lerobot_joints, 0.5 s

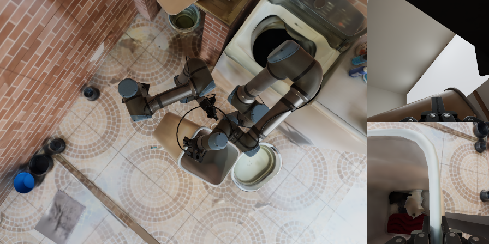R joints 59 -69 -130 -47 76 -16, -259 -8 994, -23 42 -88, 34 88 33, 14. L joints -145 -180 -105 -9 -24 -3, -49 -201 602, -63 -68 38, 58 -10 81, 0. Camera -168 33 2199, 3 0 -100, 19 -98 0
{"right_j1.pos": 59.5, "right_j2.pos": -69.0, "right_j3.pos": -130.1, "right_j4.pos": -47.1, "right_j5.pos": 76.0, "right_j6.pos": -15.9, "right_grip.pos": 16, "left_j1.pos": -145.2, "left_j2.pos": -180.1, "left_j3.pos": -105.2, "left_j4.pos": -9.1, "left_j5.pos": -24.3, "left_j6.pos": -2.7, "left_grip.pos": 0}

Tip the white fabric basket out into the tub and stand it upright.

{"right_j1.pos": 64.7, "right_j2.pos": -71.0, "right_j3.pos": -117.2, "right_j4.pos": -53.9, "right_j5.pos": 83.2, "right_j6.pos": -34.7, "right_grip.pos": 0, "left_j1.pos": -166.1, "left_j2.pos": -200.1, "left_j3.pos": -68.7, "left_j4.pos": -6.1, "left_j5.pos": -34.3, "left_j6.pos": -10.5, "left_grip.pos": 0}
